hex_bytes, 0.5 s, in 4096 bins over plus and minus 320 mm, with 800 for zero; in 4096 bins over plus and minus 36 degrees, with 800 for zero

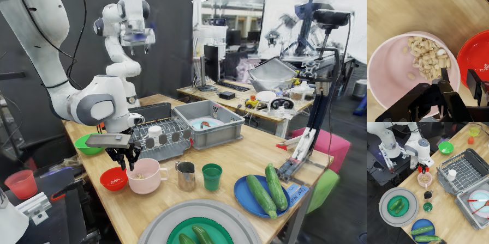R -236 437 549, -1 100 -2, -99 -1 15, 30. Camera 534, -2 43 90, 100 5 0

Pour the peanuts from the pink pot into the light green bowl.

7FF801822800800800AA5
